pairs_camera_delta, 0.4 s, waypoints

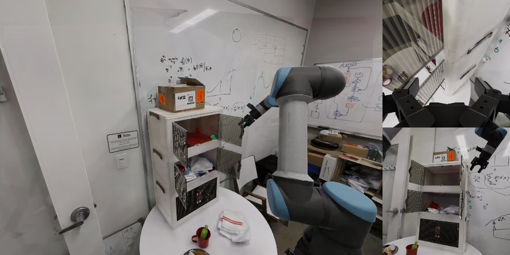R 362 -9 1117, -70 66 27, 9 -30 95, 85. Camera 1016, -1 -95 -30

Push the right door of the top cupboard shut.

position x=-52 y=-61 z=-19 rotation rx=+0.0 ry=+5.9 rz=+1.6 grip=+1
